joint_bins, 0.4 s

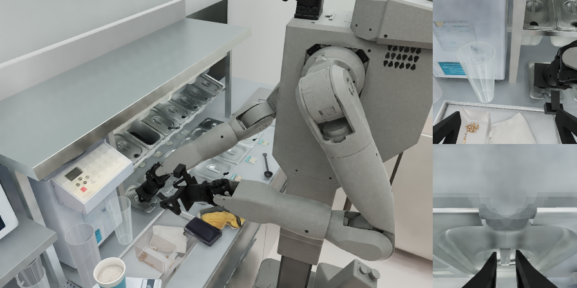R joints -36 -1 63 49 102 19 51, 659 92 22, 52 -6 -85, 12 99 0, 18. L joints -32 4 2 -125 4 26 1, 439 234 236, 92 -4 -39, -4 -100 1, 89. Camera -34 1020 1061, 30 -77 -56, -93 -36 0

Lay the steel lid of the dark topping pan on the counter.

128 128 129 128 127 128 128 57 128 128 128 128 128 128 128 253
